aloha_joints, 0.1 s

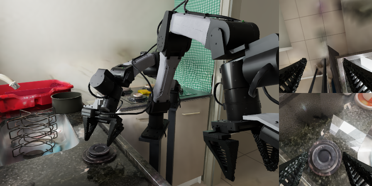R joints 77 153 139 -38 -6 -8, 131 443 57, 4 62 -78, 100 -6 1, 84. L joints 126 115 101 -57 0 -1, -274 573 137, -19 27 -95, 80 60 0, 93. Camera -186 922 348, 33 -91 -23, -94 -34 0
[2.198, 2.005, 1.770, -1.000, -0.001, -0.016, 0.99, 1.341, 2.669, 2.433, -0.671, -0.100, -0.140, 0.90]

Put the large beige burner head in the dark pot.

[2.198, 2.005, 1.770, -1.000, -0.001, -0.016, 1.00, 1.308, 2.485, 2.247, -0.682, -0.093, -0.128, 0.84]
